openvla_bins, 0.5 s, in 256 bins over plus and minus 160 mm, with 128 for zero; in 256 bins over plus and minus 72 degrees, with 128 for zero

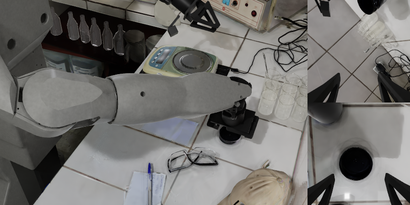R 224 78 1074, 16 46 87, 90 29 -32, 79. L 181 -228 1128, 77 63 1, 2 -3 100, 59. Base. Head 0 59. Camera 859, 0 -71 -70

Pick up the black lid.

129 137 156 129 127 128 218 128 128 128 128 128 128 171 128 128 128 128 128
